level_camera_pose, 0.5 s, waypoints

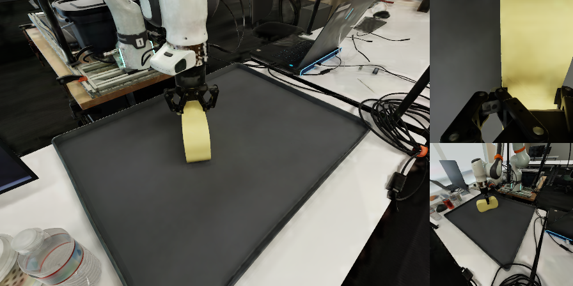R -59 380 475, 0 100 1, 99 0 16, 56. Camera 465, 1 72 70, 100 -1 0
R485595369500600501599500516056

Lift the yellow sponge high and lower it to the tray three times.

R486596369500600500599500516088
